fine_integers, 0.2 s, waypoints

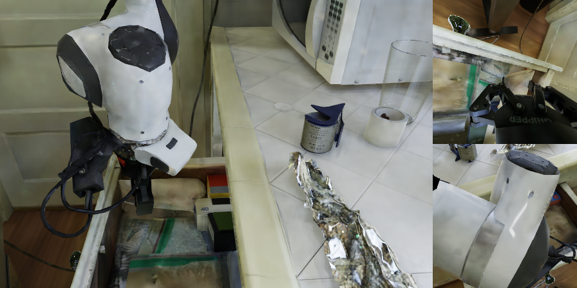R 337 -89 -130, -1 32 -95, 22 93 31, 61. Camera 214 -592 319, 42 72 -55, 86 -51 0
33716,-8918,-12955,-3366,-30417,-4949,6126

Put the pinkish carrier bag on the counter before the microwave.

33203,-8684,-4175,-3694,-30634,-5112,2134
